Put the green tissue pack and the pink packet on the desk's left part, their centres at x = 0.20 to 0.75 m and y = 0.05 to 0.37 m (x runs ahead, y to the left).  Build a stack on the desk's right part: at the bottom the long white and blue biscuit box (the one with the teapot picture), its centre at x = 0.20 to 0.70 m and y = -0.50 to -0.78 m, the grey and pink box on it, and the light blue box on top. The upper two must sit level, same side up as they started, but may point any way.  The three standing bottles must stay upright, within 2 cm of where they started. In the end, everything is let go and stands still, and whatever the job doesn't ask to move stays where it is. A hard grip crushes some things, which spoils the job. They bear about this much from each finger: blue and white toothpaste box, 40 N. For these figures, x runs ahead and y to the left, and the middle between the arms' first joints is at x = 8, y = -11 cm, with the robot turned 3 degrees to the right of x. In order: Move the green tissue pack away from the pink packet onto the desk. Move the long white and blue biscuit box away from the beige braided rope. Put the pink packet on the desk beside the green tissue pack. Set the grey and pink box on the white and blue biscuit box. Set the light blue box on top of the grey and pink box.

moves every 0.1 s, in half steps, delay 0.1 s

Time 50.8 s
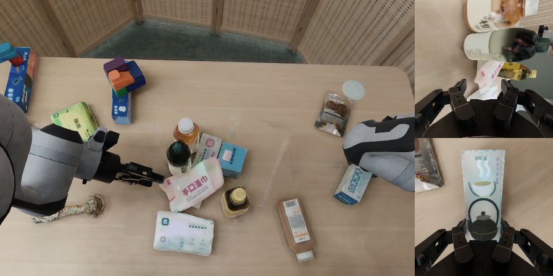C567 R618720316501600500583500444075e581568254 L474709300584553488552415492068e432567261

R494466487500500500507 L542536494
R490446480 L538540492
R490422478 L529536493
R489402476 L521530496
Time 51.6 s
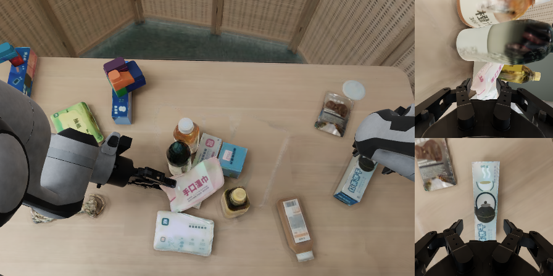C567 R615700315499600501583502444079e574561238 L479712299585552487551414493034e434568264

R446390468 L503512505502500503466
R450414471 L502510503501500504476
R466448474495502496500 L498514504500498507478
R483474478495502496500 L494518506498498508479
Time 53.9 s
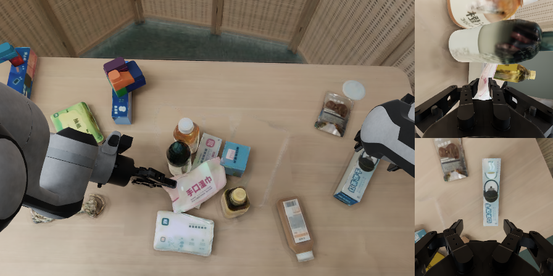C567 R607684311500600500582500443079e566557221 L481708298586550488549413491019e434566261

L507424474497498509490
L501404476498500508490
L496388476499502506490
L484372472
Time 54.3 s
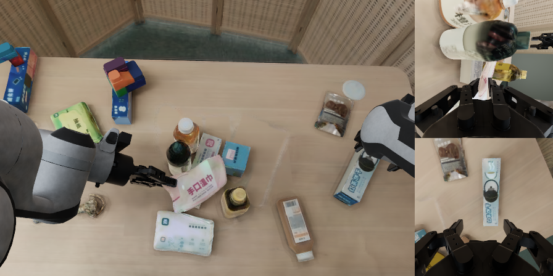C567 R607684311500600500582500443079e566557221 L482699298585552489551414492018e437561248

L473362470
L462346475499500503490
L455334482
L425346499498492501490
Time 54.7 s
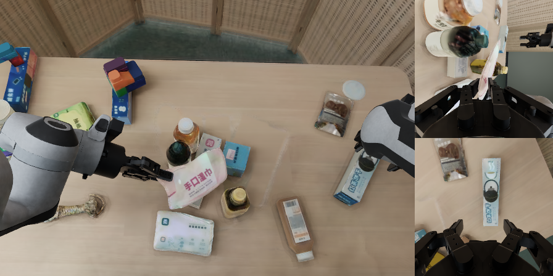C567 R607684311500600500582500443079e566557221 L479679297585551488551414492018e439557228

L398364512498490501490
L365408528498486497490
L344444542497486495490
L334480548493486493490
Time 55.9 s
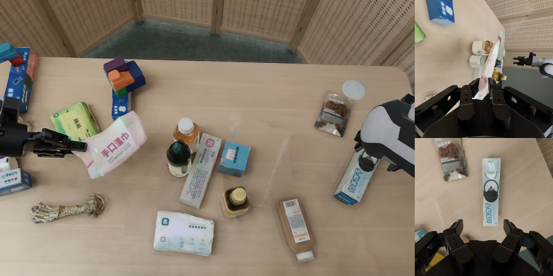C567 R607684311500600500582500443079e566557221 L430688312589546503546411501018e421565252

L493646512
L495612515
L494584516
L494564516
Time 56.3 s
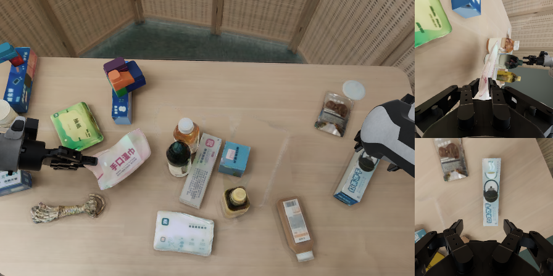C567 R607684311500600500583500444079e566557221 L430705311589545502545411501018e416573265

L493556514
L493538514
L493524512
L493512512
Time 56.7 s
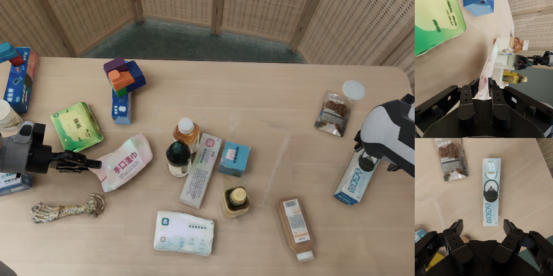C567 R607684311500600500583500444079e566557221 L430711312589545502545411501018e414577270

L493504512
L493502512
L495502510
L495502508
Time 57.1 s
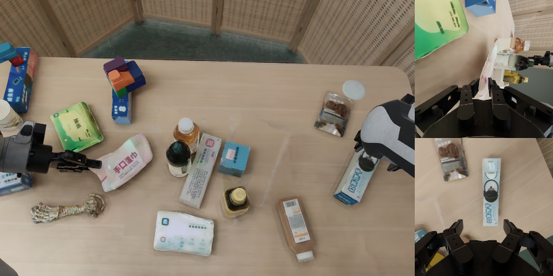C567 R607684311500600500583500444079e566557221 L429712313589545502545411501018e413578271

L496504505
L498504501
hold
hold
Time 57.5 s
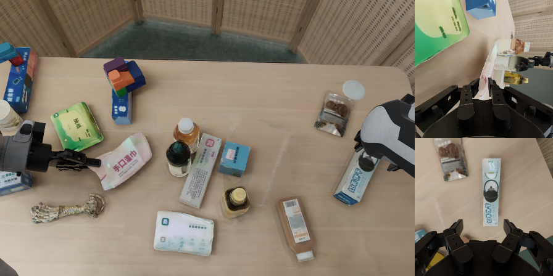C567 R607684311500600500583500444079e566557221 L429712313589546502546411501018e413578271

hold
hold
hold
hold
R468492495502498499500 L500502500500500500528
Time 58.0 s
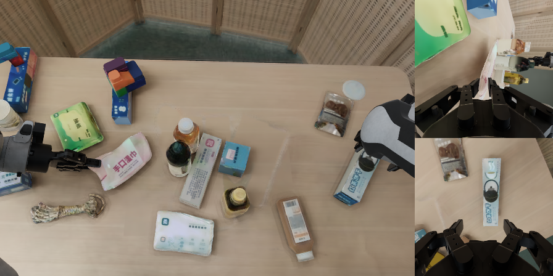C567 R607684311500600500583500444079e566557220 L429712313589546503546411501018e413578272

R436482486502496499500 L500504500500500500528
R387466476505492497500 L496510501500500500528
R347448463507492496500 L490514499500500500517
R323432451509494496500 L468512499500500500505
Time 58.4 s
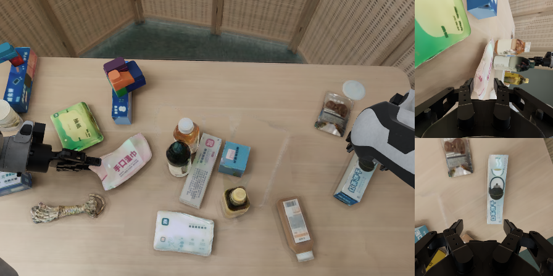C567 R597684311501600500585499448079e563557215 L429713313589545503545411501045e412578272

R312424438511494495500 L448508498
R315426432511494495500 L434490498
R321434430511496495500 L425472491
R327450431511496495500 L440428484496506498500
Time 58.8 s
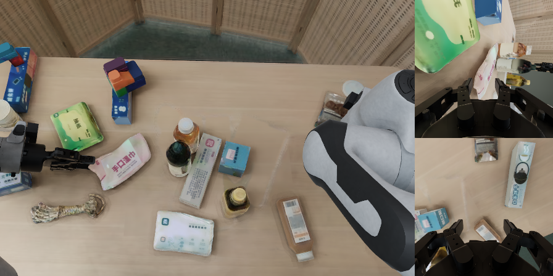C567 R565674305503600505589500455079e557560196 L420712315589546506546411500045e410579271

R328462433509496496500 L455392482494506499500
R330476436509496496500 L473378480493506500500
R331484438509496496500 L485374481494506502500
R334490439509496496500 L495404477494506502500
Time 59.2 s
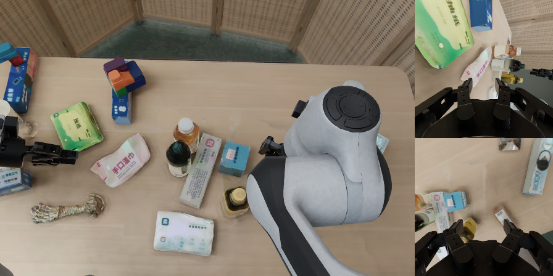C567 R542670299504599510591501460079e558564184 L415701316589545506545411500045e410576267

R335494440507496496500 L501438473494506502500
R334494443507496496500 L507470467491506501500
R332492451509496496500 L509486463490506499500
R330500458508496497500 L509492463490506499500
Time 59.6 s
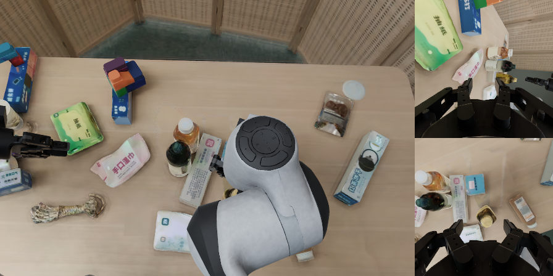C567 R517670291506599515594500465079e559565181 L414694317589545506545411499045e412572263

R326512463506496498500 L507490467490506499500
R358550476502498499500 L504488473493504500500
R389582491498500501500 L502488484
R439610509494502502500 L503488493
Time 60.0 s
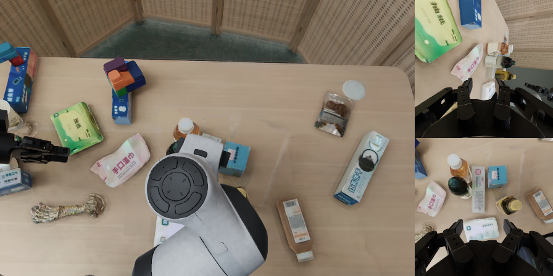C567 R494673285506597522595501470079e555564186 L415694313589545503545410501045e412572262

R479624523493504500500 L503492498
R501630531493506500500 L506496501
R510632530493508500500 L504502502
R511632524493508500500 L501504502
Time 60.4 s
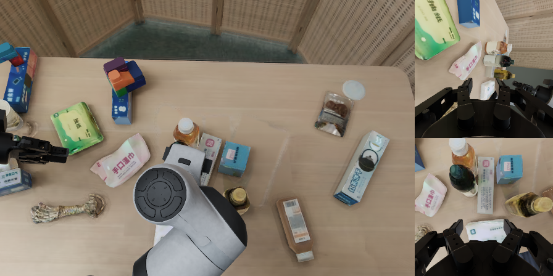C567 R492689289507597522596500471079e549560204 L415692313589545502545411501045e413571261

R508630519494506502500 L498506501
R503622515493506504500 L496506501
R495616515491506508500e580540774 L496506501
R487586513492508510500e577540722 L497506502
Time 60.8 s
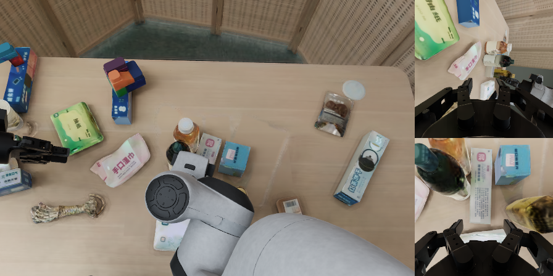C567 R496705292510597522596497471079e548560228 L415692313589545502545411501045e413571261

R484566513492508510500e561540670 L498506501
R491550508492508505500e540534620 L498506501
R493530504493506500500 L499506503
R494510506498506497500 L499506503
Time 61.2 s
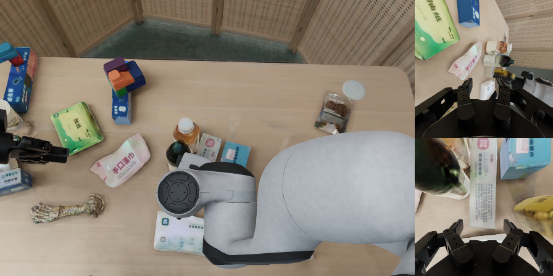C567 R494713292504599517595501470079e555563248 L415693313589545502545411501045e413571261

R498498508504504495500 L499506503
R501496509506504494500 L499506503
R504498507506504494500 L499504503
R504498507504504495500 L498502504
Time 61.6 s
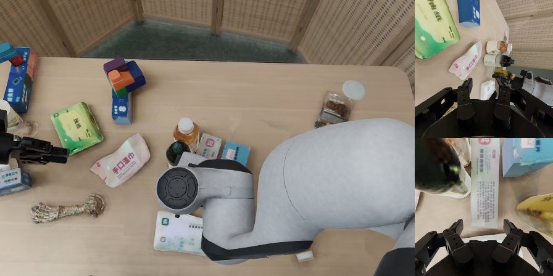C567 R494713293505598517595501469079e555564250 L415693312589545502545411502045e413571261

R503498505 L498500504
R503498505 L498500504
L499500503
hold
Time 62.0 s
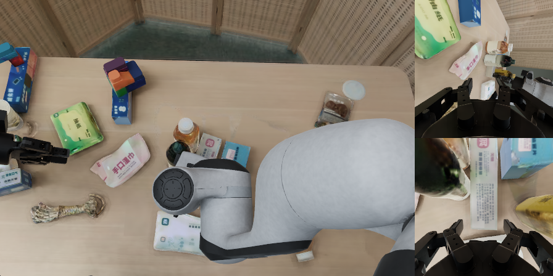C567 R494713293507598518595500468079e555564250 L415693312589545502545411501045e413571261

hold
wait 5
R499510503
R497518507
R497532509
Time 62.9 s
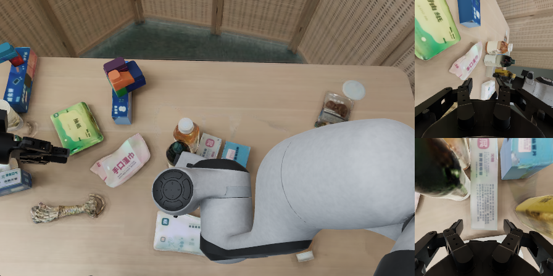C567 R495713294507598520595500468079e555565251 L415693313589545502545411501045e413571261

R493544512
R489554509494500502500
R487560506492500503500
R487558502492500503500
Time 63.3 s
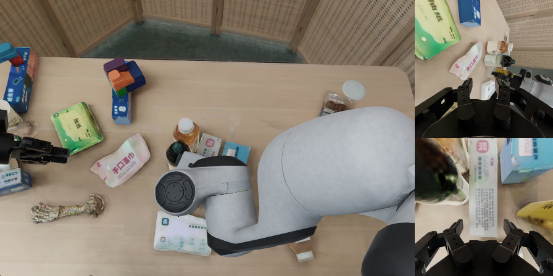C567 R495717296507597522595500469079e556567256 L415693313589545502545411501045e413571261

R490554499494500502500
R492540495494500502500
R494530494
R496520493
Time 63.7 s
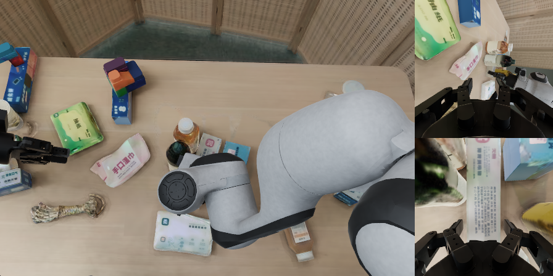C567 R495722296506598520595500468079e557571262 L415693313589545502545411501045e413571261

R497514492
R497508492497498499460
R497504492497498499460
R497500492497498499460
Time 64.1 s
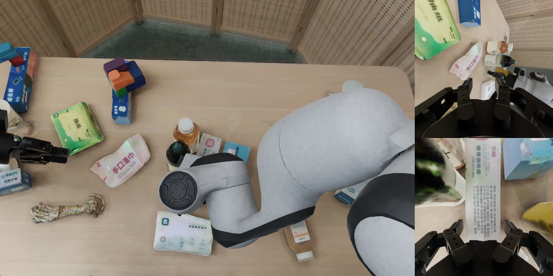C567 R495722296506598520595500468063e557571263 L415693313589545502545411501045e413571261

R497496492497498499460
R499496491497500499460
R499496491496500501460
R499496491496500501460
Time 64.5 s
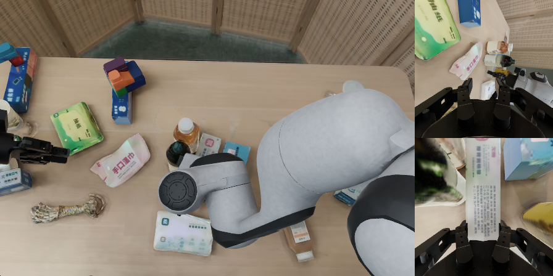C567 R495722296506598520595500468050e557571262 L415693313589545502545411501045e413571261

R499496491497500499460
R499496491
R500496493
R502498492
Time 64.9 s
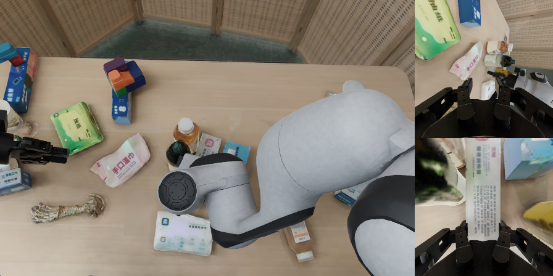C567 R495722296506598519595500468050e556571262 L415693313589545502545411501045e413571261

R503498493
R504498495
R504498495
R504498495
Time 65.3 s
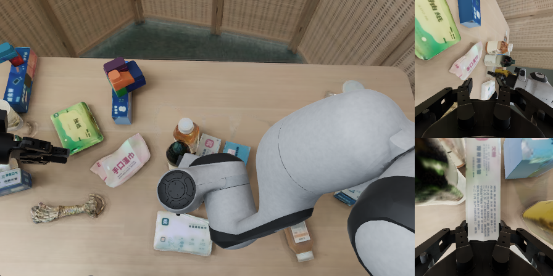C567 R495722296507598519595500468050e556571262 L415693313589545502545411501045e413571261

R502498496
hold
hold
hold
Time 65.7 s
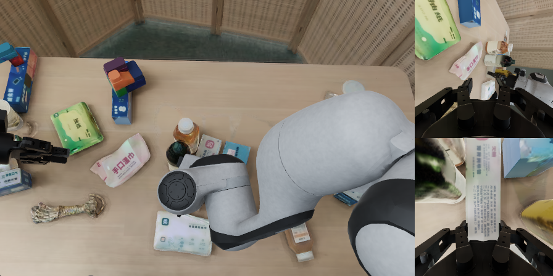C567 R495722295507598518595499468050e556570261 L415693313589545502545411501045e413571261

R498498504
R498498504
R498498504
R498498504
R499500506
R501500504
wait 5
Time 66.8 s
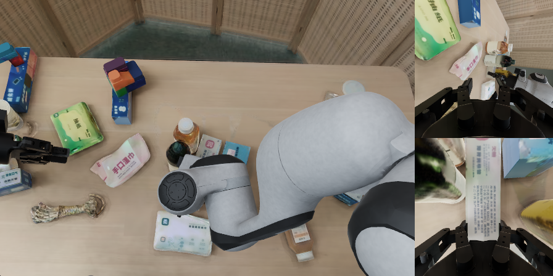C567 R495722295507598519595500468050e556570261 L415693313589545502545411501045e413571261

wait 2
R501494497
R505490492
R511476488
R520466482
R526446478
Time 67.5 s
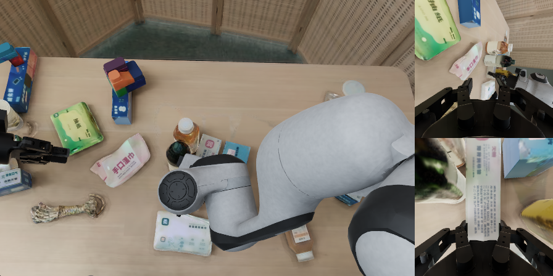C567 R495720295506598518595501468050e556568257 L415693313589545502545411501045e413571261

R535432480
R543414482
R550402485504496495490
R548376490507496493490e438462202
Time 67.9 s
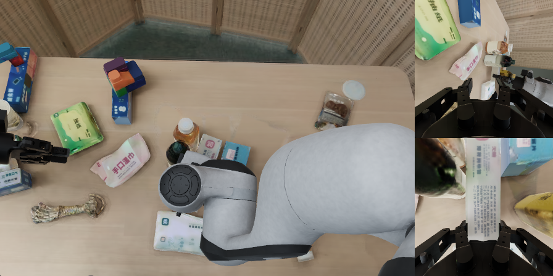C567 R496709292504599514594501467050e552562239 L415693313589545502545411501045e413571261

R543348493509496492490e466480191
R532308494511496495490e508500185
R521270491511496498490e544518193
R550276489510498501490e572534215
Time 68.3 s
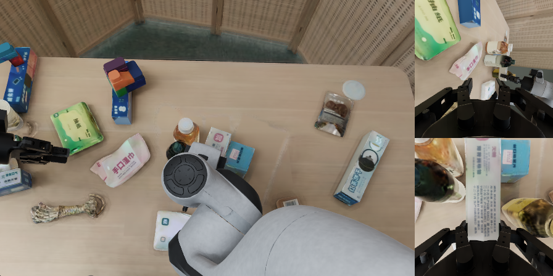C567 R500690294507599515594498466050e552560208 L415693313589545502545411501045e413571261

R587306487508500502490
R644390490506506498490
R688466495498510497490
R708516496492514495490
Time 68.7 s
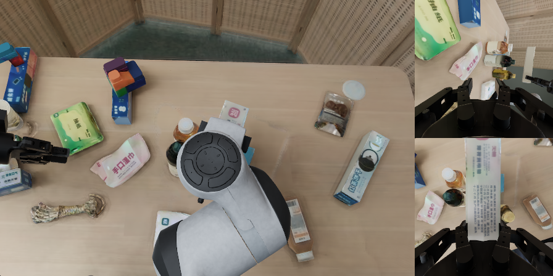C567 R513667294505597522594503465050e559565182 L415693313589545502545411501045e413571261

R710532497490514495490
R710532500491514494490
R708524501495514492490
R705532500496514491490
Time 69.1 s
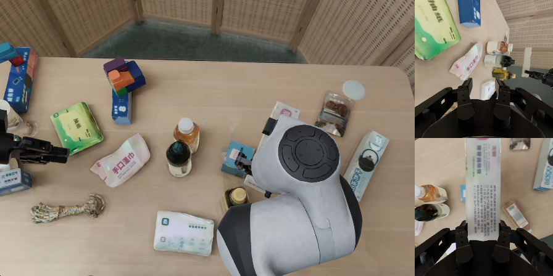C567 R541670296505598519591504458050e560569174 L415693313589545502545411501045e413571261

R701540501496512491490
R696560501496512491490
R691576500495512492490
R685592499493512493490
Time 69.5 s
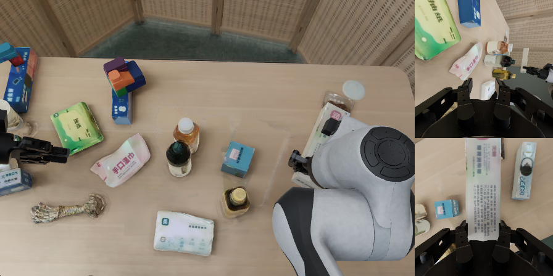C567 R568674297508597522588504452050e556568176 L415693313589545502545411501045e413571261

R682604501490512495490e512422676
R678622499486510497490e541420710
R673632495484510498490
R635640496484506501490
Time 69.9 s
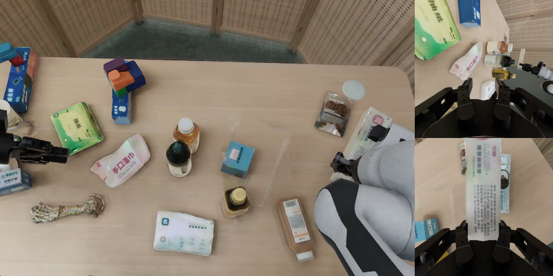C567 R594684299511597523584504446050e556562193 L415693313589545502545411501045e413571261

R603642500483504499490
R560630501484500501490
R532618501486498500490
R516594499487496502490
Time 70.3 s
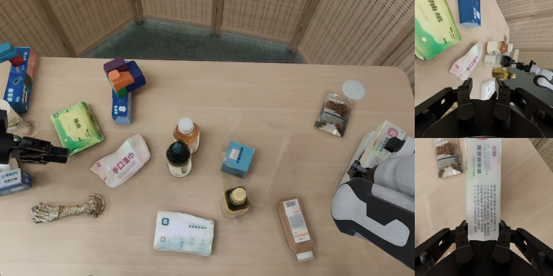C567 R605699299512597521582502443050e565557215 L415693313589545502545411501045e413571261

R512574497488496500490
R508558497491498501490
R505550497493500500490
R504542495492500503490
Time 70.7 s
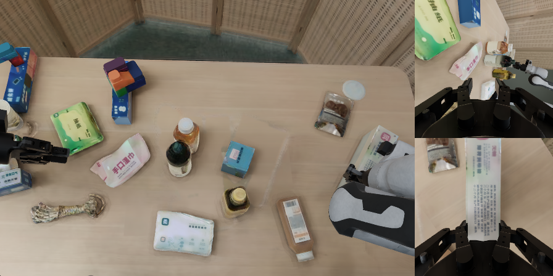C567 R606705299512597519583501445050e570558227 L415693313589545502545411501045e413571261

R503538493492502503490
R501534494492500503490
R501532494492500503490
R501532494492500503490
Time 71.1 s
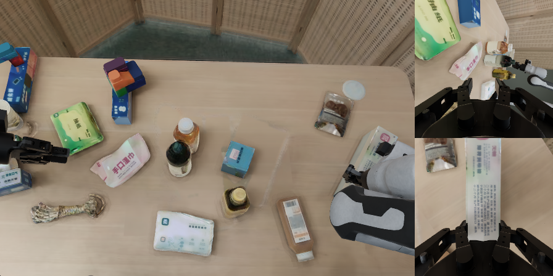C567 R606706299512597519583500444050e571558229 L415693313589545502545411501045e413571261

R500532493492500503490
R500530493492500503490
R498526494495500503490
R498518497
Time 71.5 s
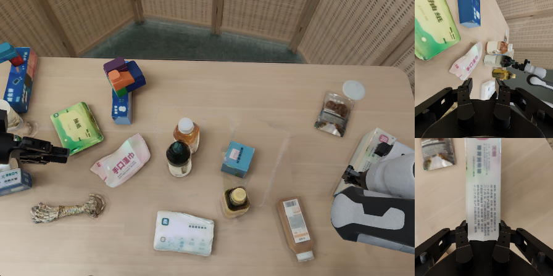C567 R607709299512598517583500444050e572558231 L415693313589545502545411501045e413571261

R499510498
R497508495
R497506495
R497506495
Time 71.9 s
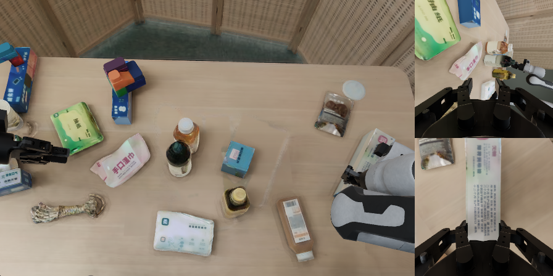C567 R607709299512598517583500444050e573559232 L415693313589545502545411501045e413571261

R497504495498500501536
R497502495498500501536
R496498493498500501536
R495492492498500501529
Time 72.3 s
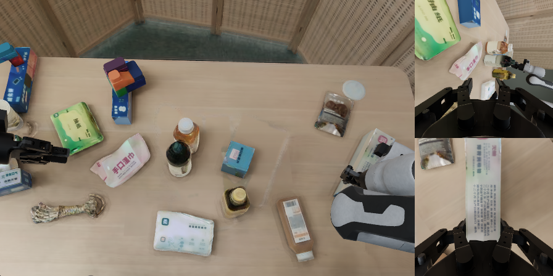C567 R607709299511598517583500444069e573559232 L415693313589545502545411501045e413571261

R492470488498498501516
R488448482
R487416480
R487384480
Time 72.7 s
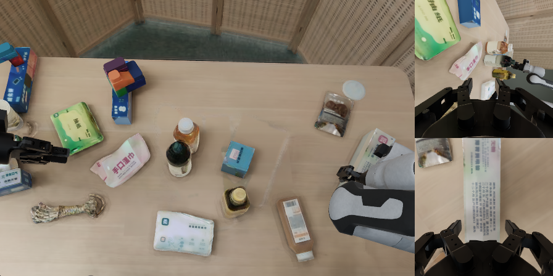C567 R607709298510598514583500444085e570558228 L415693313589545502545411501045e413571261

R449362491502496499500
R410352501501492502500
R356386517499486503500
R319424529496484505500
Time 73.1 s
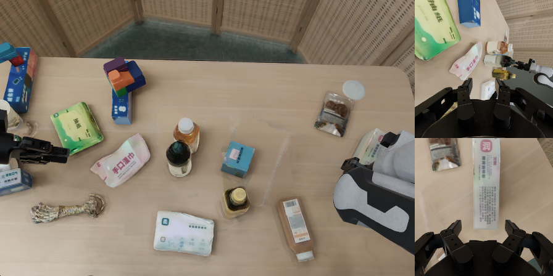C567 R600693300510599512585498447085e563557214 L415693313589545502545411501045e413571261

R300462534494484506500
R299488535491486508500
R306496540488486508500e511496531
R313500545487486509500e510494560
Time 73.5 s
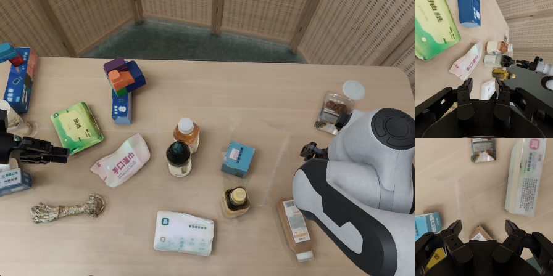C567 R570688307507599511589498455085e559558208 L415693313589545502545411501045e413571261

R316504550485486510500
R315506553482486509500
R326522551482488509500
R336536549481490508500
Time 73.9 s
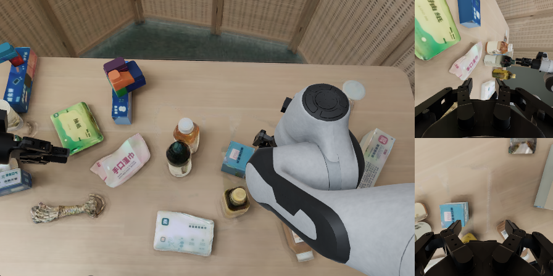C567 R540690316503600506594499465085e558558221 L415693313589545502545411501045e413571261

R380560535485494507500
R417578523489498505500
R458586513492500503500
R485586507
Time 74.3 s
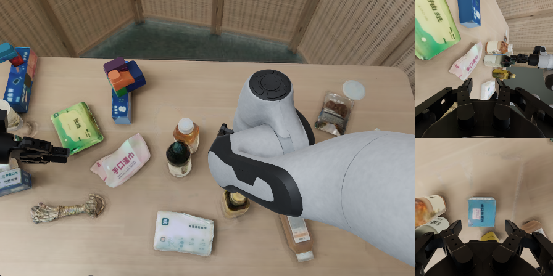C567 R526700319499600500594501467085e556560236 L415693313589545502545411501045e413571261

R498556504
R503524505
R508496509
R511480510505500497500
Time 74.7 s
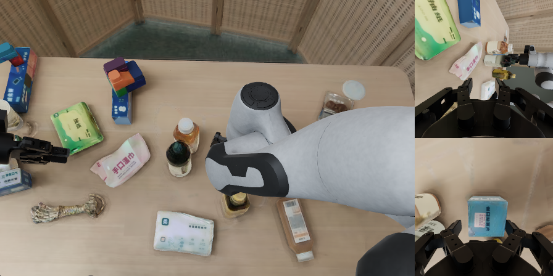C567 R524710319499600498594501467085e556563247 L415693313589545502545411501045e413571261

R513474508505500497500
R512476504
R511480498
R507484493
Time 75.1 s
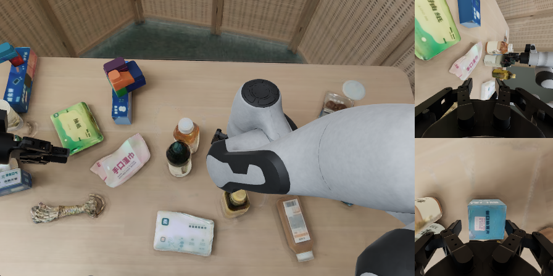C567 R525709321499600500594501467085e556563247 L415693313589545502545411501045e413571261

R504490488
R504496483
R503500486
R502502492
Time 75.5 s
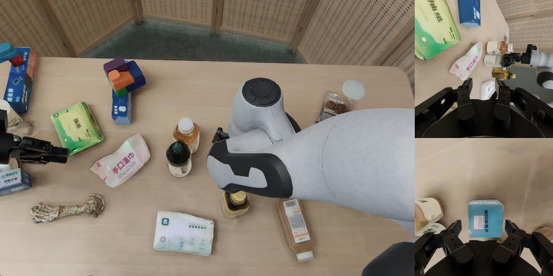C567 R526707320500600500594500467085e556562245 L415693313589545502545411501045e413571261

R501502497
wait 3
R499508503
R498514504
R498518504
R496522505
R496528505
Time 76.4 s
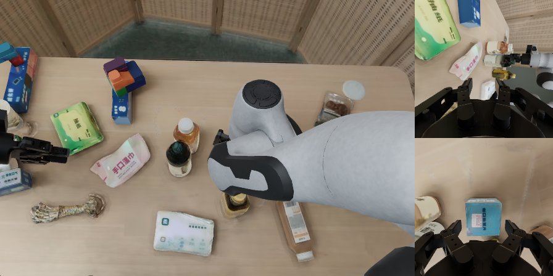C567 R527707319500600500594500467085e556562244 L415693313589545502545411501045e413571261

R494532506
R492540510
R489548512
R486556516
